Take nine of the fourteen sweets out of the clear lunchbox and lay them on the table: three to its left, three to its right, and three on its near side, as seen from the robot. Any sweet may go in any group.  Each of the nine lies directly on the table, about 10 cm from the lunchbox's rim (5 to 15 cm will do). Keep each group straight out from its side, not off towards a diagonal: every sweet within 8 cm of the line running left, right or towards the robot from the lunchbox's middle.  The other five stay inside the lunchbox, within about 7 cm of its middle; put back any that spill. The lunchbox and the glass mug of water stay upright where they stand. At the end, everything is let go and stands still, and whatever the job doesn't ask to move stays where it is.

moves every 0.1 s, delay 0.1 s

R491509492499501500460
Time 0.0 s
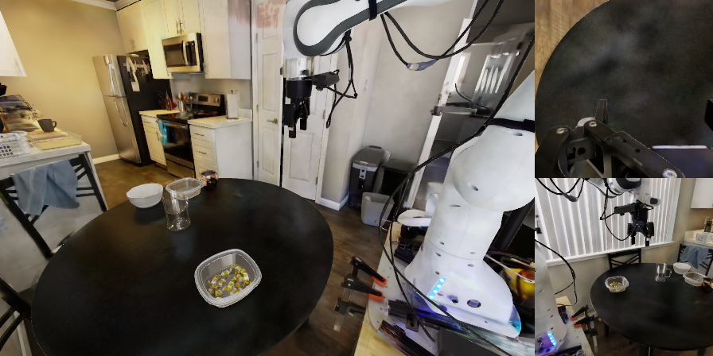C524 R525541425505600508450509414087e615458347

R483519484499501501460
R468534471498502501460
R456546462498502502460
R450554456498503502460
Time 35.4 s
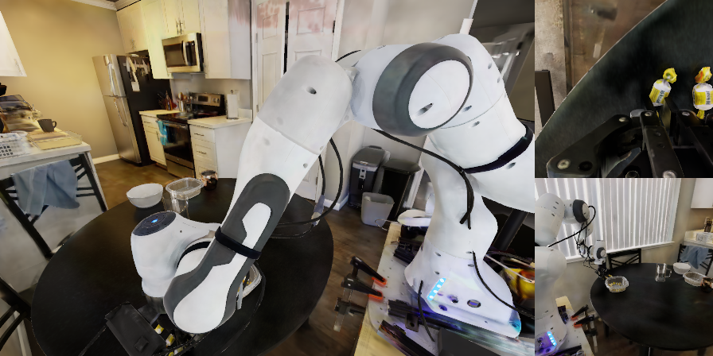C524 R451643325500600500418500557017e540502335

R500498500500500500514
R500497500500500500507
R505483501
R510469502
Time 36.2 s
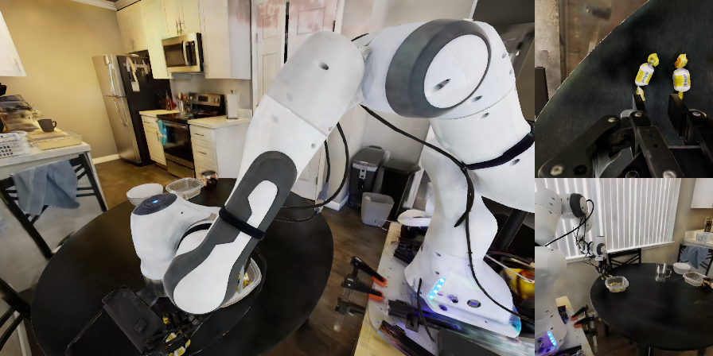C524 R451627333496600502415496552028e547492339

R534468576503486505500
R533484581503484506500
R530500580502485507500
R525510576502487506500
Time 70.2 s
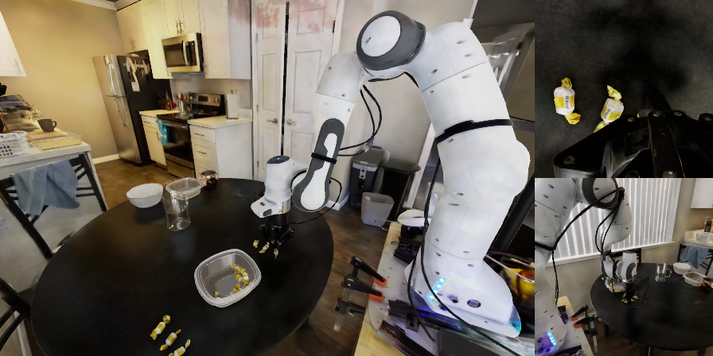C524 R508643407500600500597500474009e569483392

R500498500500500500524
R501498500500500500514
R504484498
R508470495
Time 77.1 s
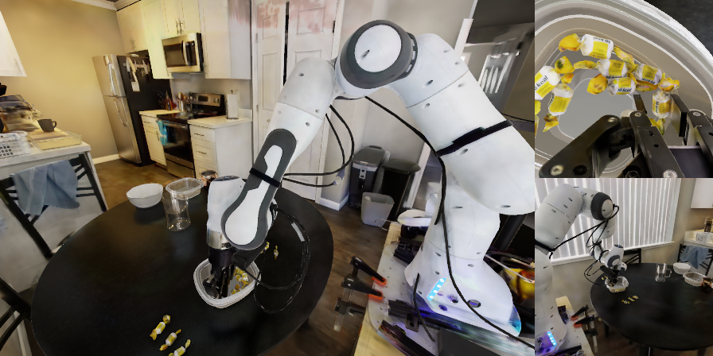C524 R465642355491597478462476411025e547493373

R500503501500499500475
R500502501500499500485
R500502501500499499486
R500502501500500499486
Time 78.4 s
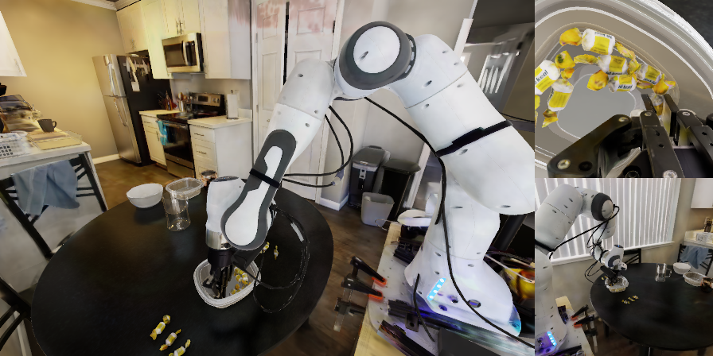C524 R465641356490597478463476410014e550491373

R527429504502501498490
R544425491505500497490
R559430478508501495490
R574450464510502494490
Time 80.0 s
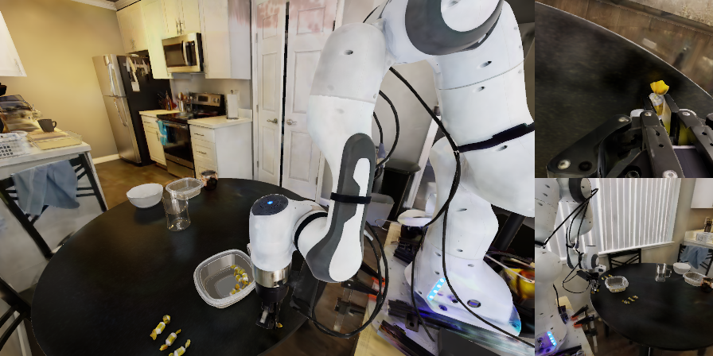C524 R501641337501600500460500408014e557479352

R500494498
R502498500
R503501501
R504504502
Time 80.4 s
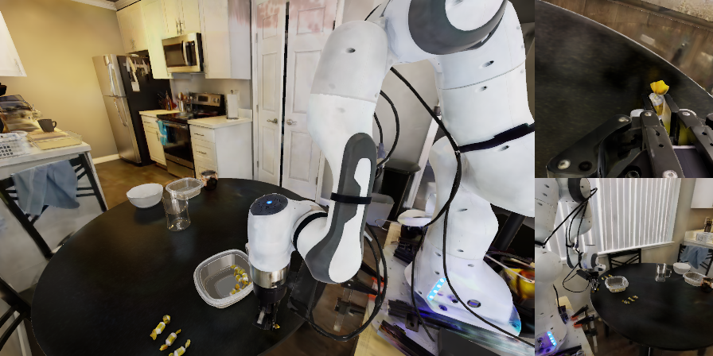C524 R501641337500600500460500408013e557479351

R504506501
R504506501
R504506500
R505506500
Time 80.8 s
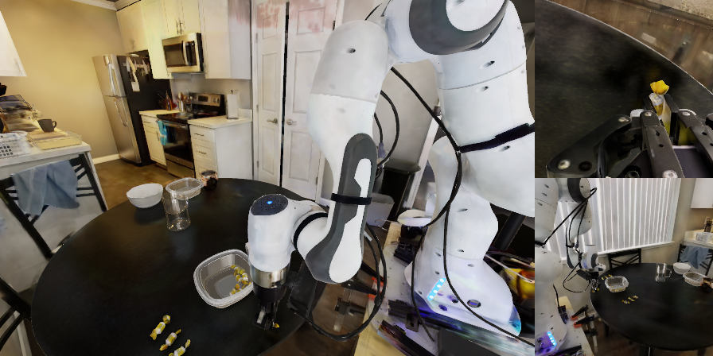C524 R500641337499600500460500408013e556479351

R505506500
R505506500
R504505500
R502504500
hold
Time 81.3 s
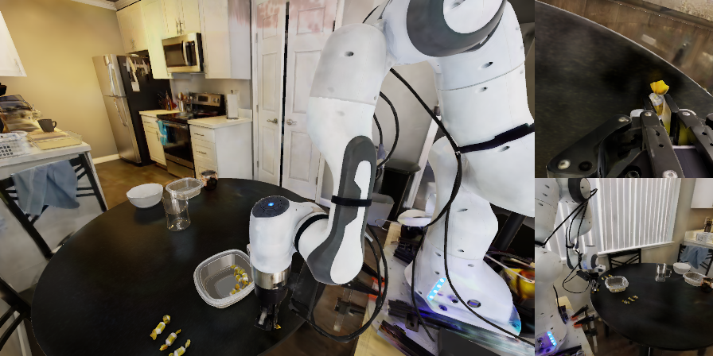C524 R502642337500600500460500409013e556480351

hold
hold
hold
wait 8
R499499501500500500514
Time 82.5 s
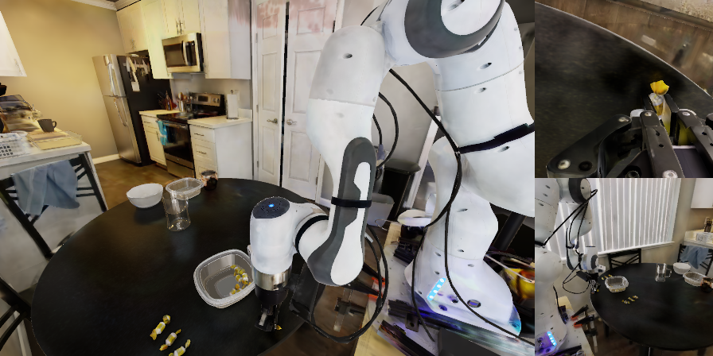C524 R502642337500600500460500409013e556480351

R500498501500500500509
R500498501500500500509
R501497500
R505483501
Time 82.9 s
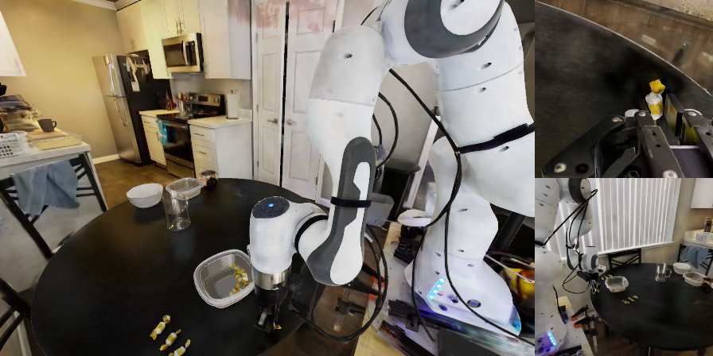C524 R501642337500600500459500409022e556479351

R509469502
R504451509502502498500
R500437517503504496500
R486441532507510493500
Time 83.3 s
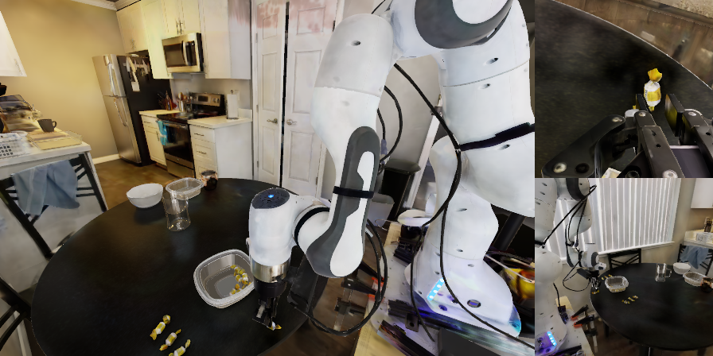C524 R499634339499600501458501409022e561475352

R475451542509515491500
R464469548510519489500
R457485550511522489500
R453499551511523488500
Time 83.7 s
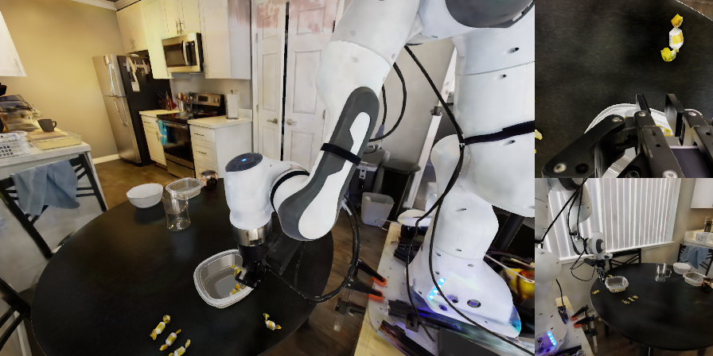C524 R490619355507599511444513418022e566472354

R450510552512523488500
R450522551511520489500
R450531550510517490500
R462537538507511492500
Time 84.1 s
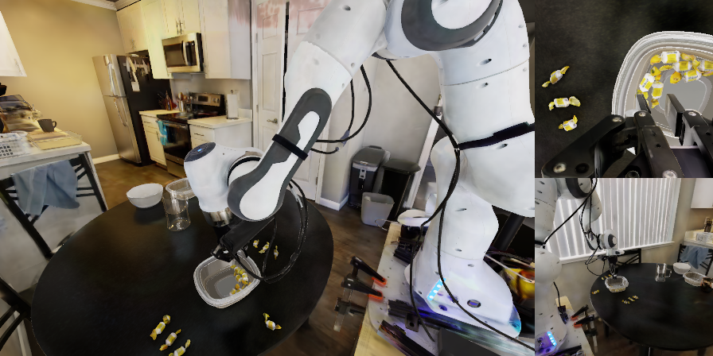C524 R475620375519596519429527435022e555481357

R474540526504506494500
R486535512503503495500
R493528504502502496500
R497516499501502497500
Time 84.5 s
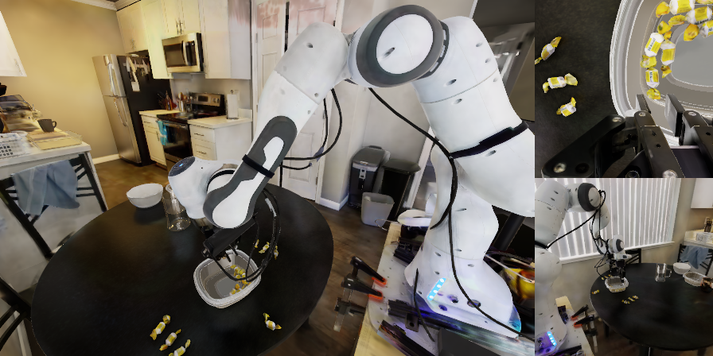C524 R471629381523595521428531438022e547489358

R498508497
R499504496
R501503496
R502503495
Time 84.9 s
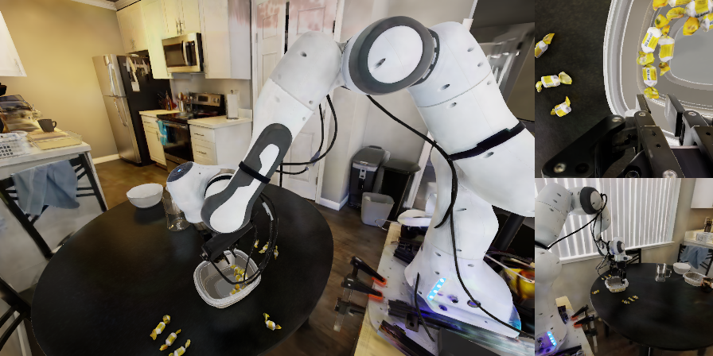C524 R470631382523595521428531438022e546491358

R503504495
R502506496
R501509497
R500507497
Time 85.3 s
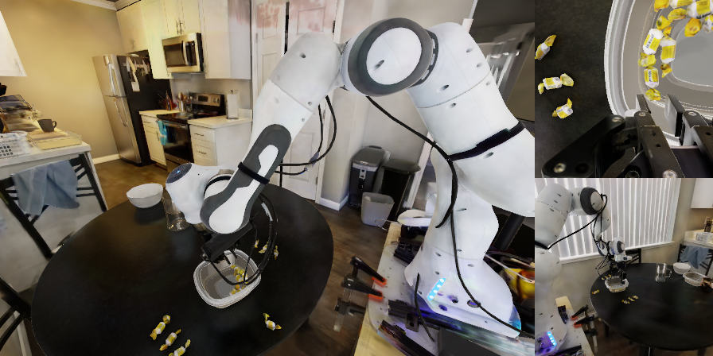C524 R470632382524595521428532439022e545492358

R500505498
R499502498
R499500498
R499500498
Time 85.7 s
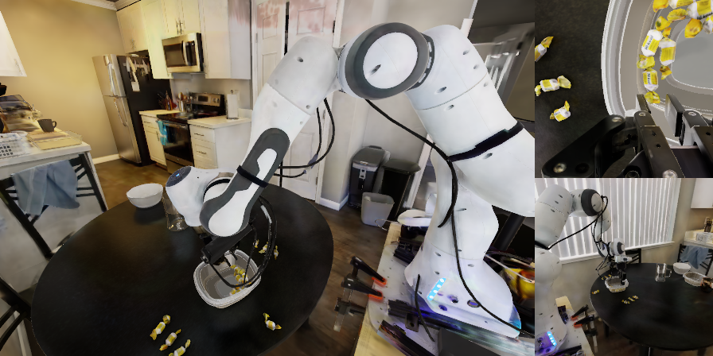C524 R470633382525595521428533439022e544493358

R500500498
R501500498
R501501498
R501501498
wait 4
R501502500
R502505500
R502508501
R503510501
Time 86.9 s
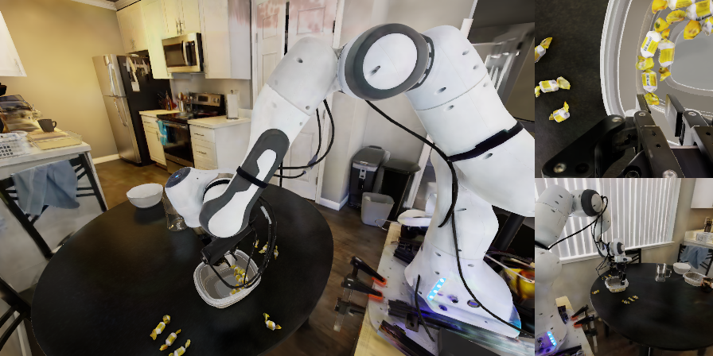C524 R471634381525594521428533439022e544494358

R502511502500501501500
R501511503
R500511503500502502500
R499511504
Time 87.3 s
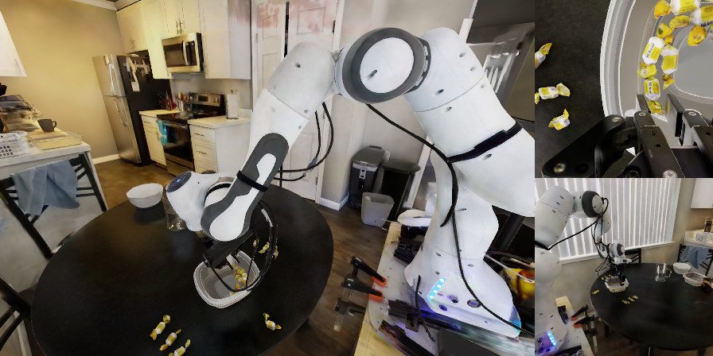C524 R473636381527594521428534440022e543495358

R499511505
R497509505
R496506504
R496504504
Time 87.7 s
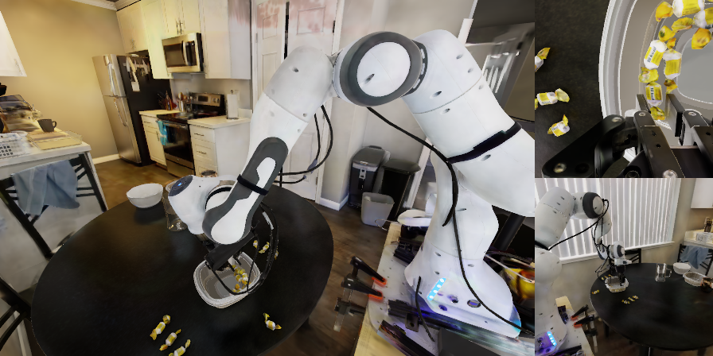C524 R473638381528594521427535441022e543496358

R495503504
R495502504
R495502504
R497505503
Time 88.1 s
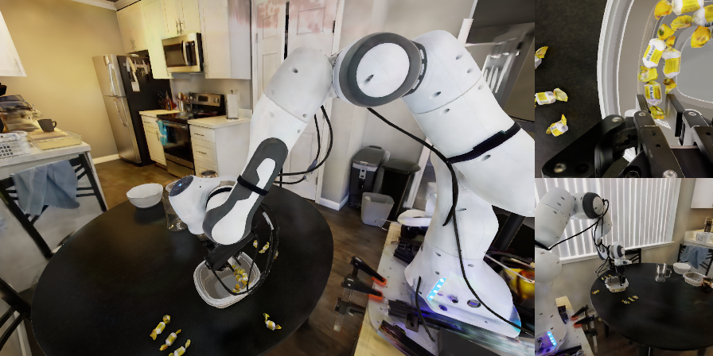C524 R472639382526594521427534441022e542496359

R499507502
R501508501
R501508500
R501507500
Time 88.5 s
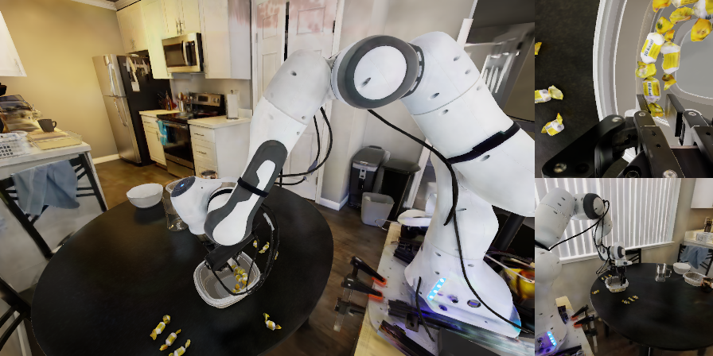C524 R472641383525594521427533441022e542497359

R501506500
R501505500
R501504501
R500503501
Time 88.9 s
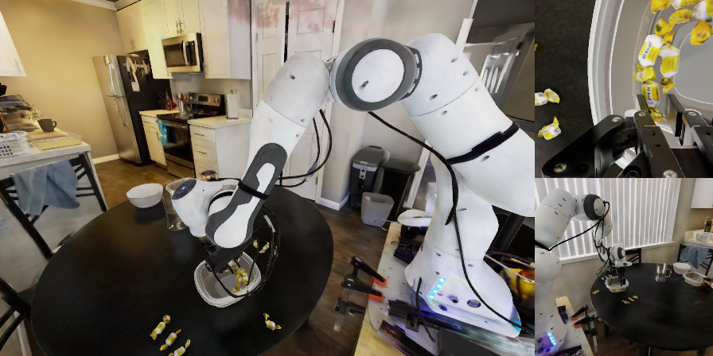C524 R472642382525595521427533440022e542498359

R500503501
R500503501500500500478
R500504500500500500478
R500504500499500500481
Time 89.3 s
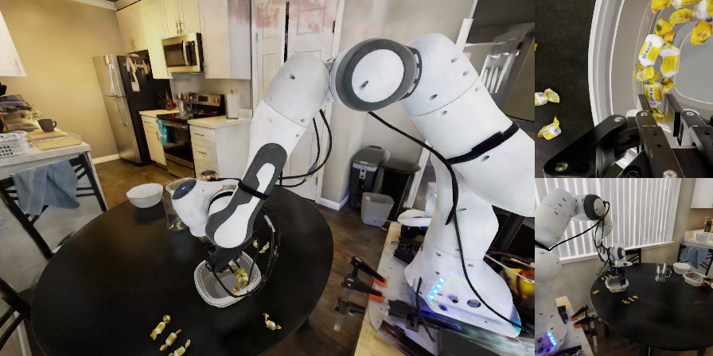C524 R472642383525595521427533441014e542498359

R500504500499500500486
R500504500499500500486
R500504500499500500486
R500504500
R500504500
R500504500
R500504500
R500504500
R500504500
R504489495
R508475490
R513452480498499501490
R519430469497499502490
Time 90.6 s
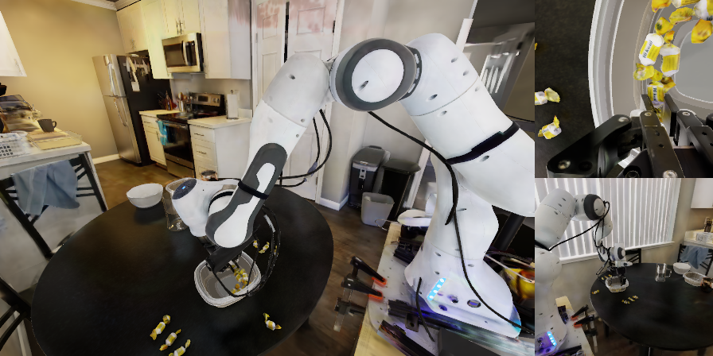C524 R472639381524595520426531440014e545493358

R536426455494498505490
R554430446492497507490
R571449441490496509490
R580466441490495510490
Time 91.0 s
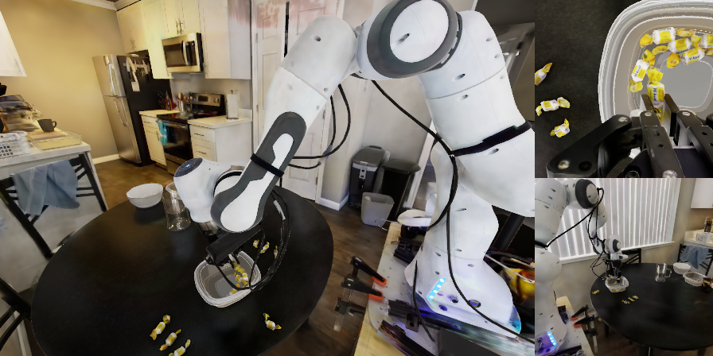C524 R477624369517598514425522438014e554482356

R585485443490495511490
R585497446490495511490
R572520456491495510490
R559538466492495509490
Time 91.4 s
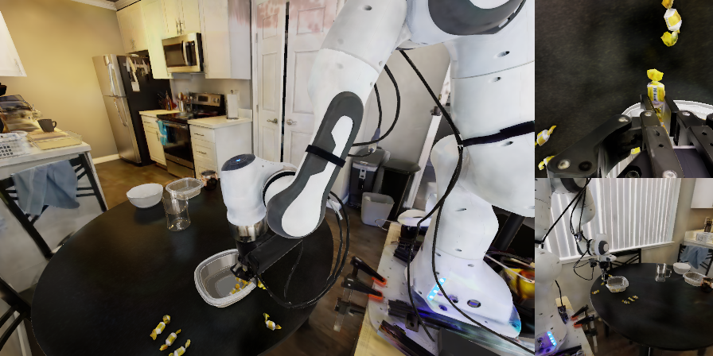C524 R497626352505600504425507434014e565472354

R539543481495496505490
R523542490497497502490
R509527495
R502514498
